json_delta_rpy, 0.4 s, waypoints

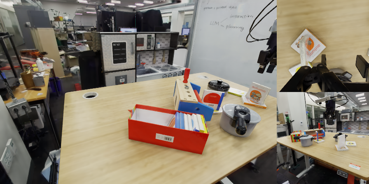R 470 -200 210, -2 5 -100, 25 97 4, 56. Camera 249 639 392, 77 -46 -45, -51 -86 2

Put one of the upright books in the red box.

{"arm": {"position": {"x": 12.9, "y": -89.6, "z": -53.7}, "rotation": {"roll": -2.7, "pitch": -0.5, "yaw": 0.1}, "grip": 0.63}}
